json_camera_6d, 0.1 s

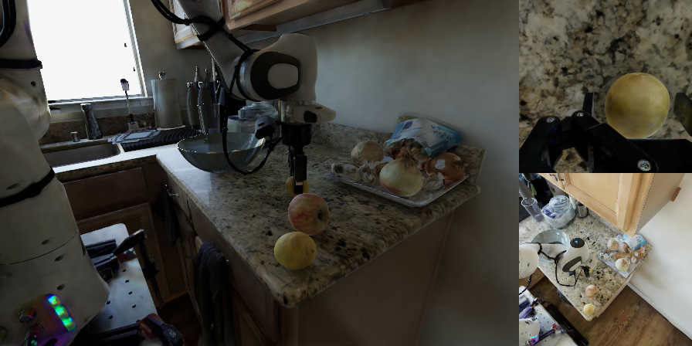R 95 33 658, 4 93 36, -1 -36 93, 77. Camera 305, -4 -93 -37
{"arm": {"position": [0.095, 0.033, 0.658], "rotation": [-0.999, 0.042, 0.005, -0.011, -0.364, 0.931], "gripper": 0.077}}

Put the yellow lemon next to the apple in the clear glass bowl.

{"arm": {"position": [0.095, 0.033, 0.658], "rotation": [-0.999, 0.043, 0.003, -0.012, -0.365, 0.931], "gripper": 0.035}}
